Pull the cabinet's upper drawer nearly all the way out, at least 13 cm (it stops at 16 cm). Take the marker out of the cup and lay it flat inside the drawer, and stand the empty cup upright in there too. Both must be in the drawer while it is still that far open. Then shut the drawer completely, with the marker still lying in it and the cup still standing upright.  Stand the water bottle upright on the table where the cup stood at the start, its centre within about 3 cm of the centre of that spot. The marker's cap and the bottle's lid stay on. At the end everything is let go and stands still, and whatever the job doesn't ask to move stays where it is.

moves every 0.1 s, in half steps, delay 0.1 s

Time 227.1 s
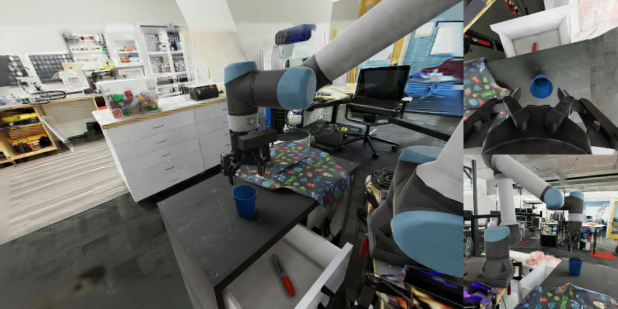C527 R503581364500600500409501458084

R488496514
R492496509
R496496506
R497496503
hold
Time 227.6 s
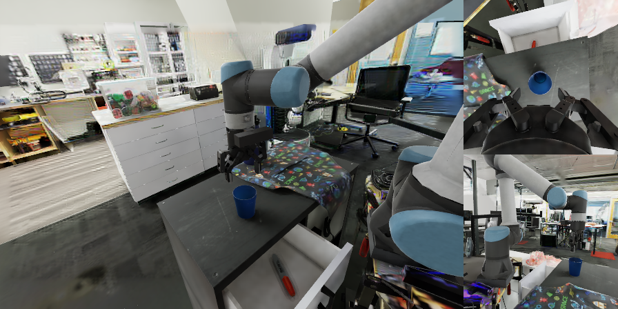C527 R501581367500600500410500457085

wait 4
R499522498
R501544497
R501570497
R501590497
R503590495
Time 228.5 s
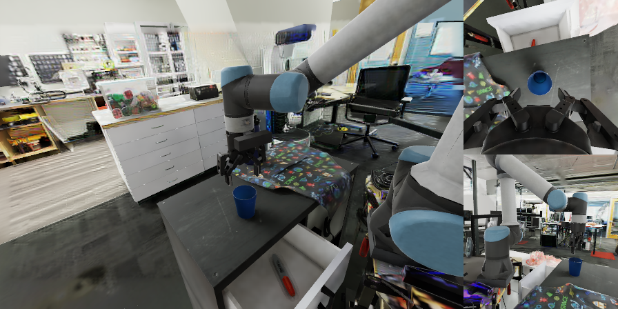C527 R500585367500600500410500457085

R503584495
R503570495
R503556495
R503538497
R503526497
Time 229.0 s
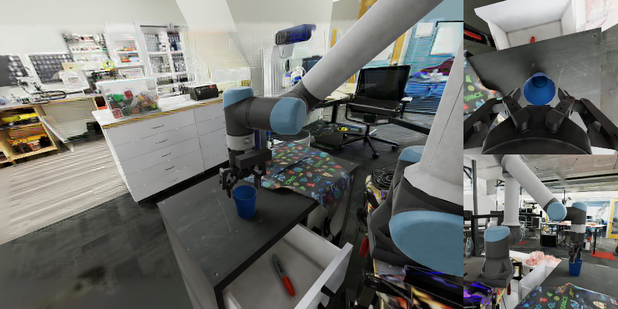C527 R500596367500600500410500457085

R503516497499500498460
R503510497499500498460
R503506497499500498460
R503504497
R501492497500500500460
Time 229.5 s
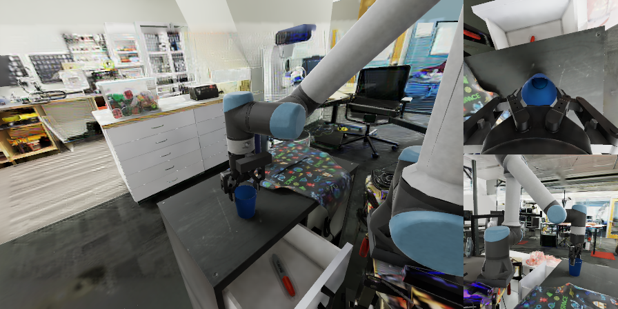C527 R500598367500600500410500457073

R501480497500500500460
R501460497500500500460
R501440497500500500460
R500432500
R498432501
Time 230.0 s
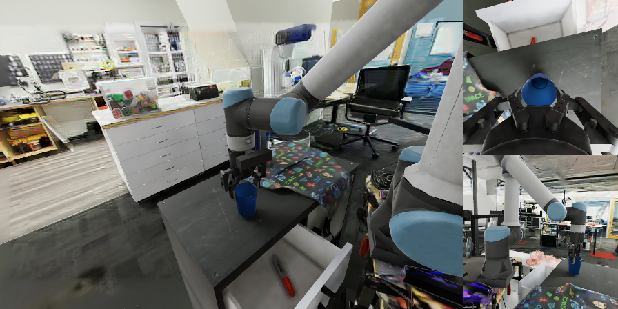C527 R501595366500600500410500457072

R498442501
R498454501
R498468501
R498478501
R496486501
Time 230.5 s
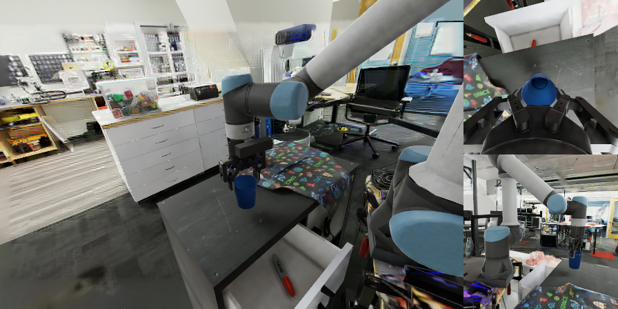C527 R501587366501600500410500457072

R496490501
R496492501
R498494501
hold
hold
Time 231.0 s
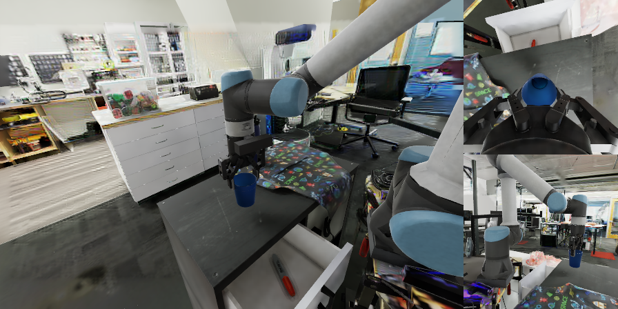C527 R501586366500600500410500457072

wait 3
R506502481500498500490
R512500460500496500490
R526498420500490500490
R539496382500486500490
R550496351500482500490
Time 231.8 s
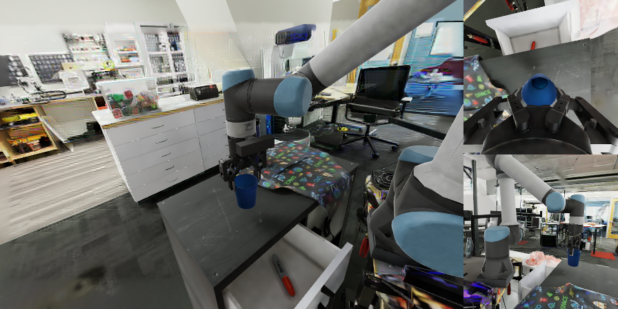C527 R502585362500600500410500456072

R557494332498480501490
R562498322497478499490
R564502317497478499490
R560528324499478498490
R558552336499480498490
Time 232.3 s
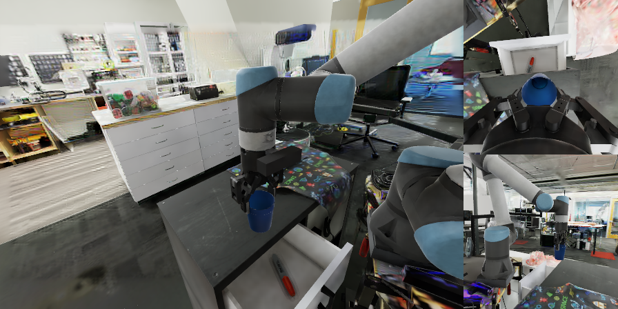C527 R508584340499600500415500447072

R547590369500484500490
R537620402500488500490
R526644437500492500490
R517658463
R513664481
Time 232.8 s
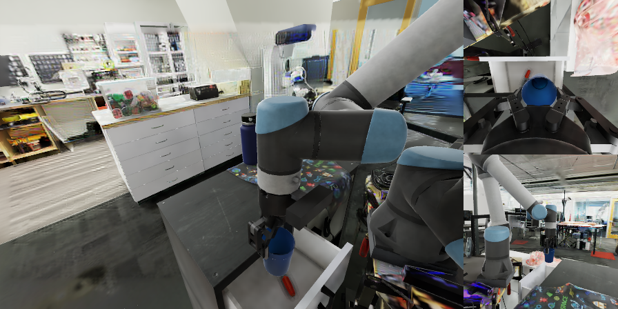C527 R515597319499600500420499440072

R510668491
R509668495
R508670498
R508666498
R508664498
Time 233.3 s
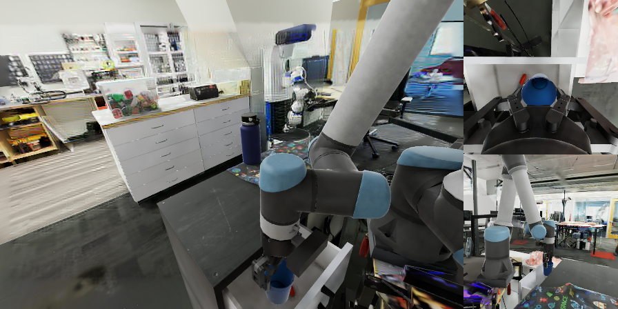C527 R515622318499600500421499439072

R508638498
R510616499
R510584499
R506562500
R506540498
